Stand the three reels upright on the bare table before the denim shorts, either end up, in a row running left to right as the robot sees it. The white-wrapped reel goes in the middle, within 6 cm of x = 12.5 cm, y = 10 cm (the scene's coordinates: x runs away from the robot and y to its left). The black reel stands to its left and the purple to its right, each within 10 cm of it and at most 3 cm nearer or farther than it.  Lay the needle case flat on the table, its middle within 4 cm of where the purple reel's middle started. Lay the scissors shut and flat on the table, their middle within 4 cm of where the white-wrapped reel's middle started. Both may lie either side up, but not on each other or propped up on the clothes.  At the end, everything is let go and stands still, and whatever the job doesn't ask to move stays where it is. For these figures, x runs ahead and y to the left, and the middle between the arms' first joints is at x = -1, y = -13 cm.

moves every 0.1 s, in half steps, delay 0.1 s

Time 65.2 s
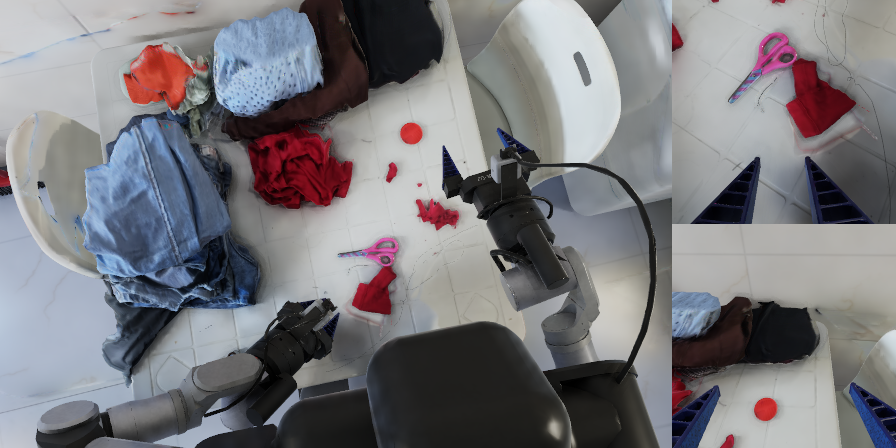C581 R559749331470531590595501532104e604735207 L498794257554570547566499425039e410705208

L535492549487528525500
L532494548489526524500
L531494549490526525500
L527496551491524527505
L530496552493526526505
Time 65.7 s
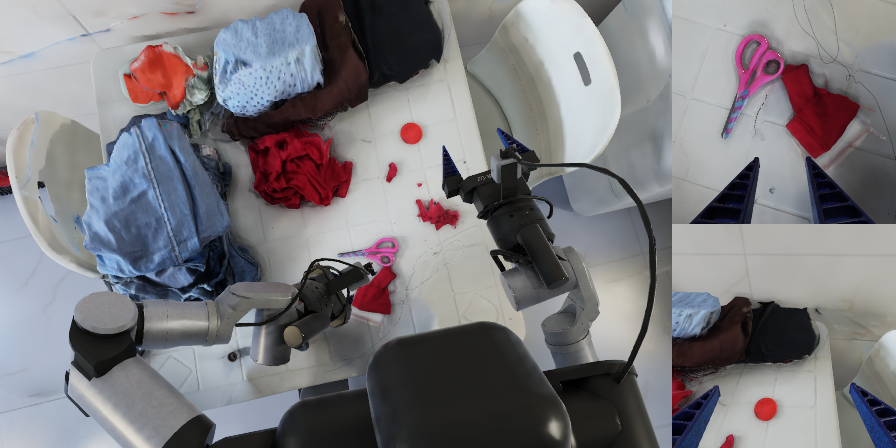C581 R559749331470531590595501532104e604735207 L507794267544587522546499411041e422696245

L526500552493526526500e583468573
L524500551494524528500e583482557
L525508548495522526500
L525518544495524526500
L512528535495520526500
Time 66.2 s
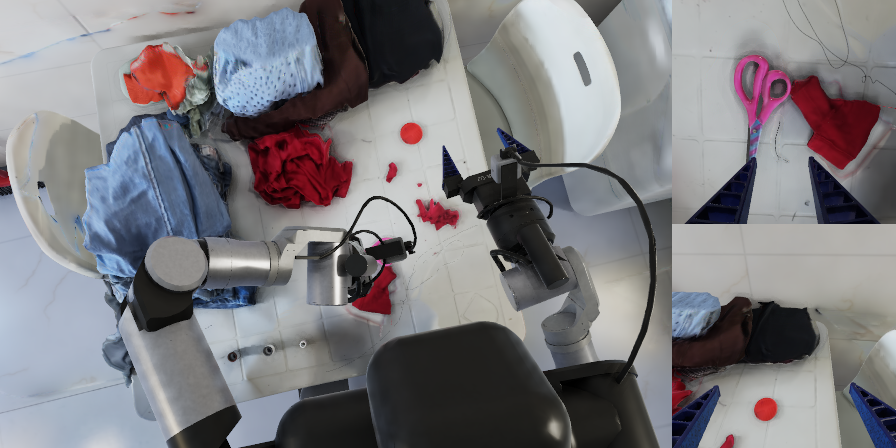C581 R559749331470531590595501532104e604735207 L513796276525597505524499403044e445689263

L509528530499516522500e562532509
L507524522500514519500e544540499
L508514509498506508500
L507510507499504506500
L504512510499506510500
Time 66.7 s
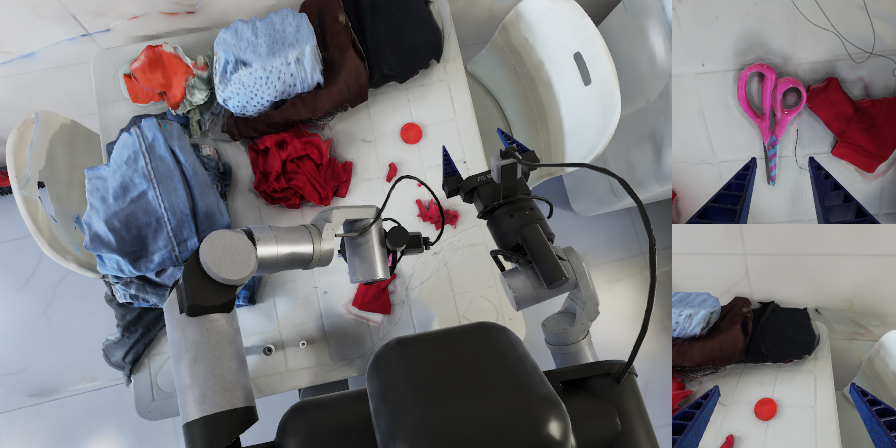C581 R559749331470531590595501532104e604735207 L515801281510600501512500401044e459694266

L507512507501508509500
L504510510501506506500e518520496
L503510508500506507500e516524492
L507512503499504506500
L506510506499506506500
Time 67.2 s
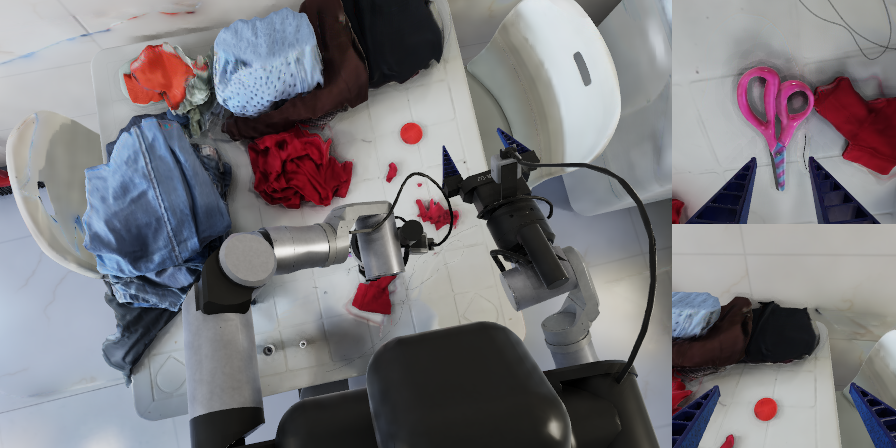C581 R559749331470531590595501532104e604735207 L516804283503600500506500400044e465698265

L503506505499504506500
L502504503
hold
hold
hold
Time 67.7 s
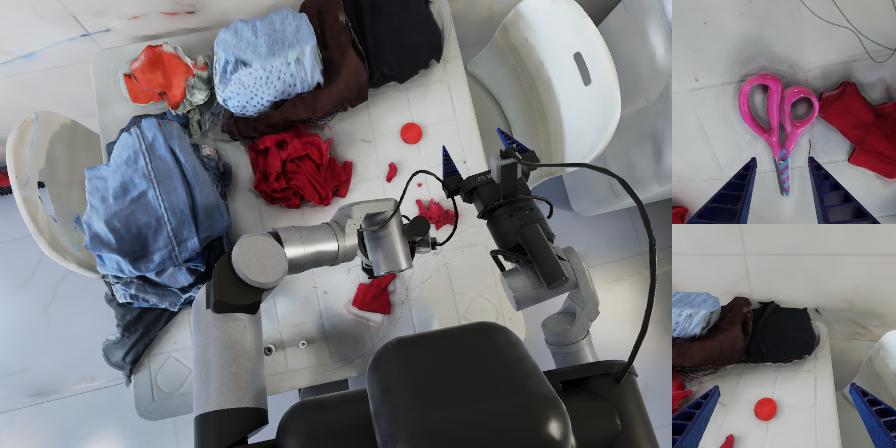C581 R559749331470531590595501532104e604735207 L517806284500600500504500400044e468699265

hold
L502504499
L502510499
L503512501
L501508502
L501508502
L500512500e497520492
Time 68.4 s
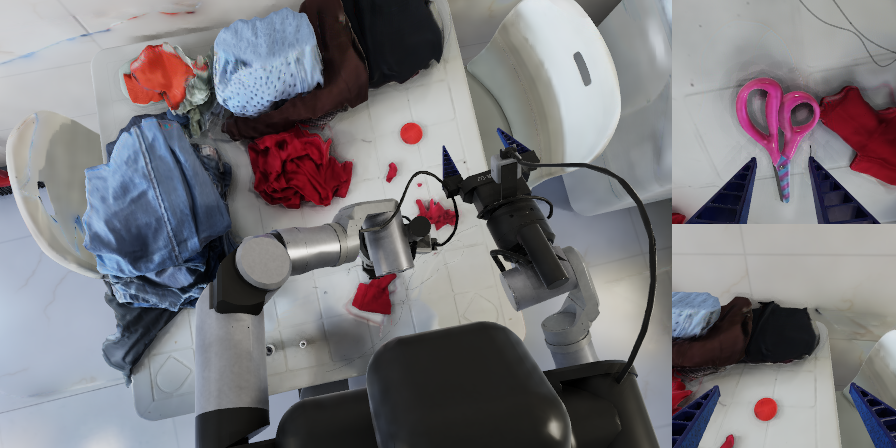C581 R559749331470531590595501532104e604735207 L517808284500600500504500400044e469701264

L502512499e498522489
L503508498
L503504501
L501504502
L503504501
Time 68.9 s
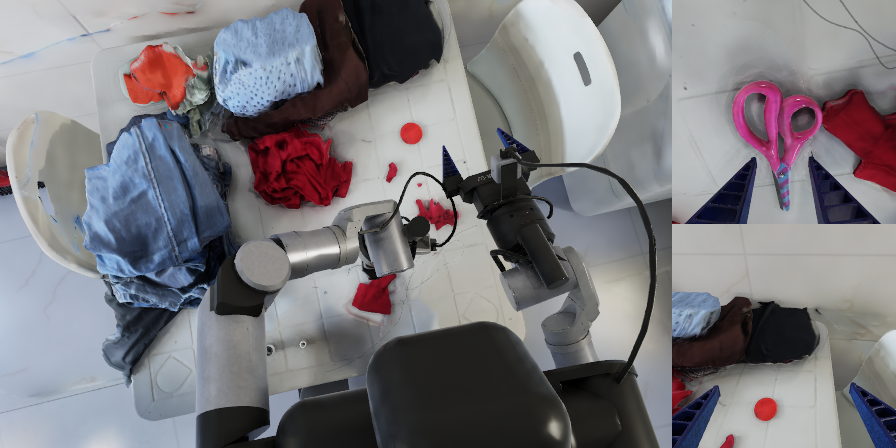C581 R559749331470531590595501532104e604735207 L517810284500600499504499400044e470704263

L501506502
L500506500
L500506500
L500500500
hold
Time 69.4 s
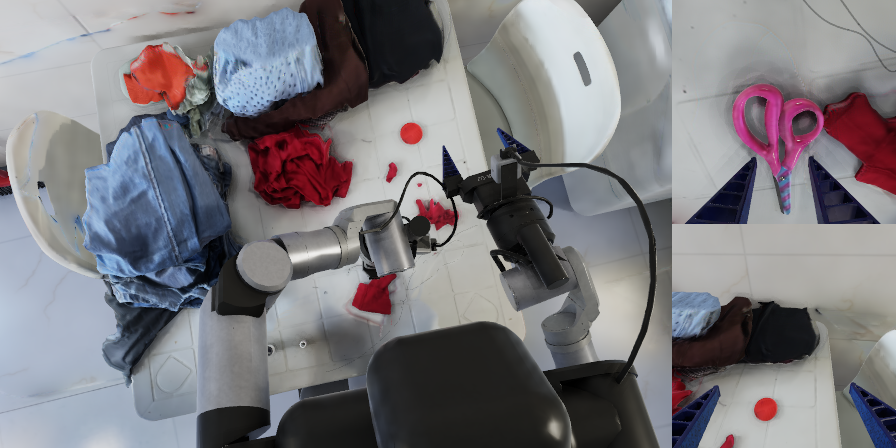C581 R559749331470531590595501532104e604735207 L517810284500600499504499400044e470704263

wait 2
L500500500500500500464
L500500500500500500464
L500500500500500500478
L500500500500500500483
L500500500500500500483
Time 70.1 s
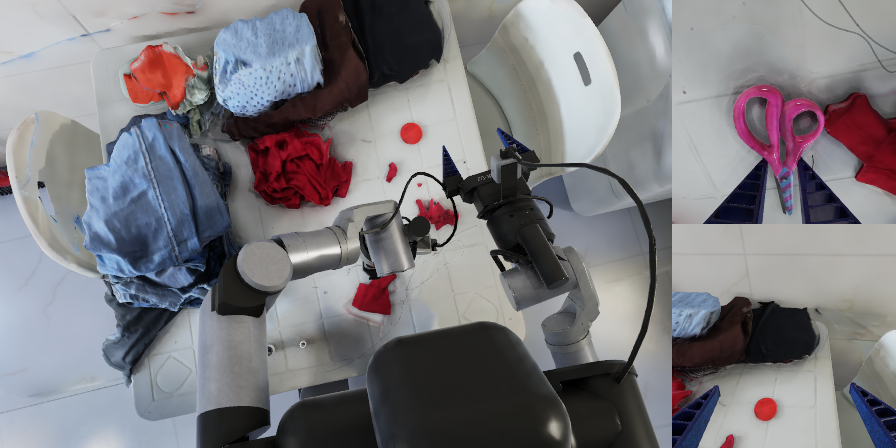C581 R559749331470531590595501532104e604735207 L517810284500600500503500400026e469703263

L500500500500500500483
L488484503500502500490
L474468504500506500490
L451454512500510500490
L436450511500512500490
L430466516500510500490
L435482512500510500490
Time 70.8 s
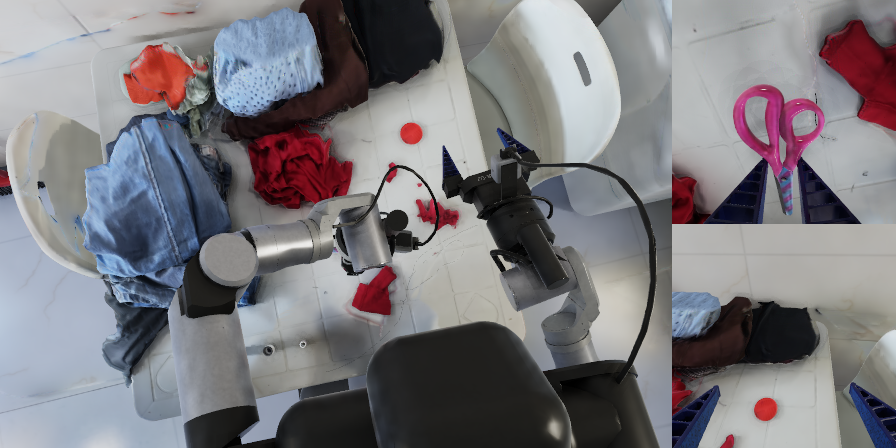C581 R559749331470531590595501532104e604735207 L505802286499600499497499400026e458697264

L441492511502508499490e447494486
L438496510502508499490e447498483
L434500508500508500490
L435500512500508500490
L435508510500508500490
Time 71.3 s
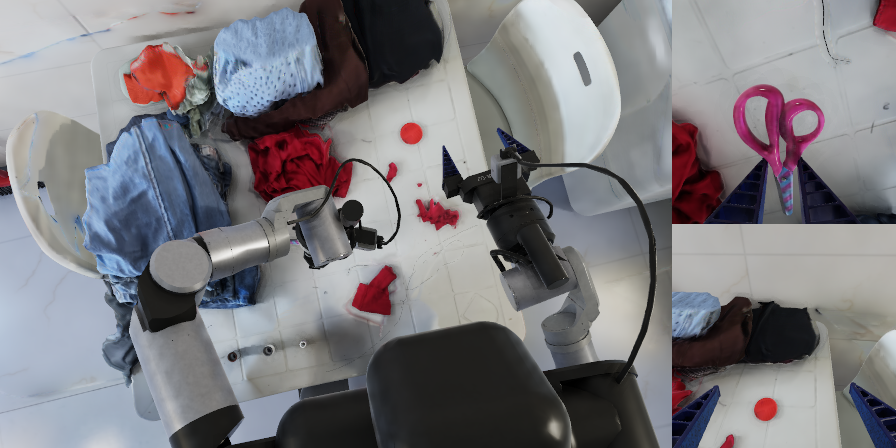C581 R559749331470531590595501532104e604735207 L488800289500600500488500401026e444694261

L440516509500508500490
L446516508498508501490
L468508506
L477514505500502500490e488514489
L480520503e490518487
